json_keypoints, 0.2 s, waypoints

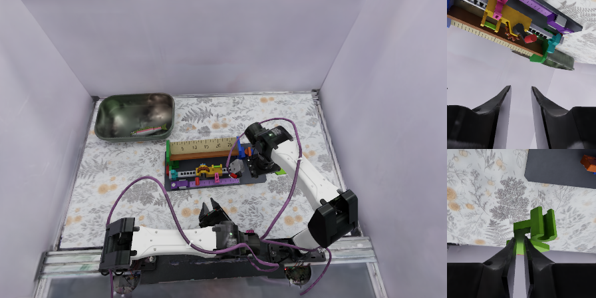R 264 -216 164, 3 -1 -100, 98 20 3, 11. L 140 3 185, 69 11 -71, -45 84 -31, 25. Camera -81 -27 966, 48 -3 -88, -4 -100 1
{"right": {"points": [259.4, -214.4, 284.3, 248.3, -218.6, 163.9, 278.8, -212.4, 164.9]}, "left": {"points": [56.8, -10.2, 270.5, 130.1, 22.0, 178.3, 150.3, -15.6, 192.2]}}

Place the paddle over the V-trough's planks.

{"right": {"points": [266.6, -209.9, 271.5, 254.1, -193.2, 152.9, 274.1, -193.7, 152.5]}, "left": {"points": [25.2, -32.1, 274.6, 121.1, -14.1, 201.1, 131.6, -54.8, 218.9]}}
